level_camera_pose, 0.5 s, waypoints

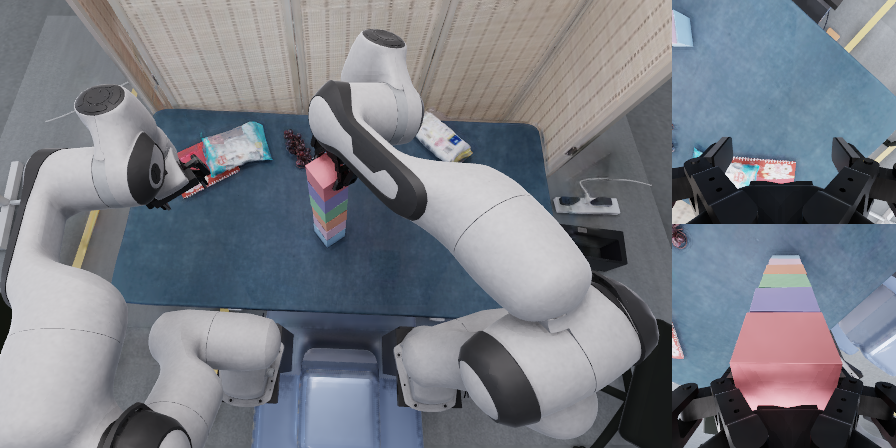R -15 731 401, -28 94 -21, 59 0 -80, 66. L -339 758 359, 0 100 1, -81 0 -59, 85. Camera 1123, 0 93 36, 100 0 0
R496683350472594479559500420066 L415689340500600501419500441085

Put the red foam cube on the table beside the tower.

R505677361471594479559500419027 L415689340500600500419500442085
